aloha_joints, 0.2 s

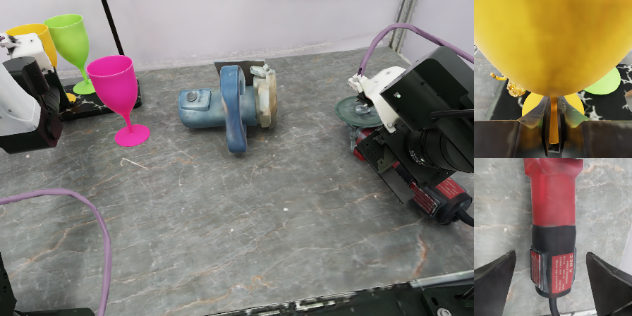R joints 44 48 23 -32 38 2, 197 -257 88, 73 -13 -67, 30 -82 49, 80. L joints 9 127 51 71 -10 -1, 525 420 65, 94 33 -7, 33 -94 0, 8. Camera -144 24 441, 73 -2 -68, -6 -100 -4
[0.154, 2.219, 0.895, 1.248, -0.175, -0.009, 0.10, 0.763, 0.842, 0.405, -0.566, 0.661, 0.035, 0.91]

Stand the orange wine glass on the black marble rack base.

[0.155, 2.263, 0.897, 1.298, -0.172, -0.009, 0.07, 0.763, 0.842, 0.405, -0.566, 0.661, 0.035, 0.92]
